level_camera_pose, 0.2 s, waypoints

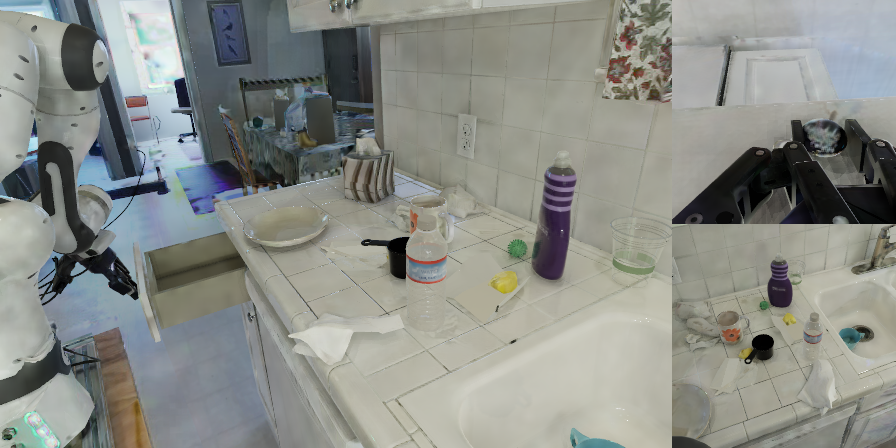R -598 594 977, 34 91 23, -44 -6 90, 35. Camera 460, -3 41 91, 100 8 0
R350649494534591523456494590035

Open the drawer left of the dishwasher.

R350646494534591523456494590051
